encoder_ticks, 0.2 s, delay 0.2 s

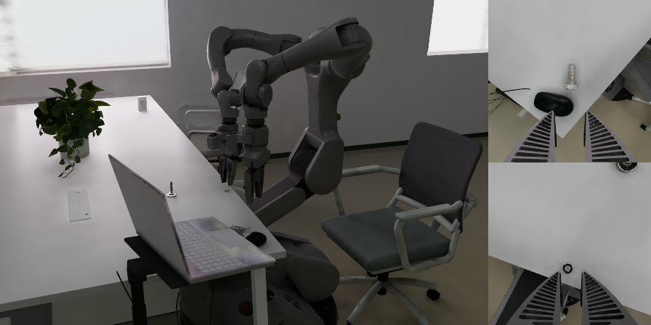R joints 21 -33 -129 -119 157 -22 -53, 371 -69 43, 5 2 -100, 35 -94 0, 32. L joints -57 58 155 -114 -80 62 -24, 414 343 152, 0 0 -100, -77 -64 0, 46. Camera 964 1745 817, -32 -88 -34, -94 34 0
2284,1667,582,698,3836,1794,1451,32,1396,2703,3816,753,1137,2748,1770,46

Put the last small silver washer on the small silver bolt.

2317,1694,541,682,3846,1821,1482,32,1396,2703,3816,753,1137,2748,1770,47
